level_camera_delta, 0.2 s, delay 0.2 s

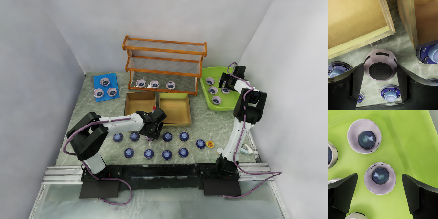R 468 806 694, 21 71 68, 96 0 -29, 87. L -61 829 337, 7 95 31, 95 3 -30, 64. Camera 854, 2 85 53, 100 -2 0

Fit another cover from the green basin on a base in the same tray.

R501510497498500501501 L485522486495500507485
